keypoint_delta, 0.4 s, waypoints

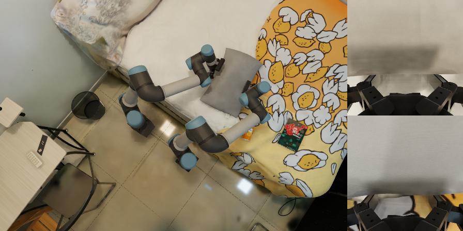R 543 1611 412, -3 100 8, 42 -6 91, 85. L 315 1612 582, 36 91 -20, -49 -1 -87, 85. Camera 1558, 0 99 16, 100 0 0

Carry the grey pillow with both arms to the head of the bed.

R465422523499501501497500501 L479421516501500498504499497
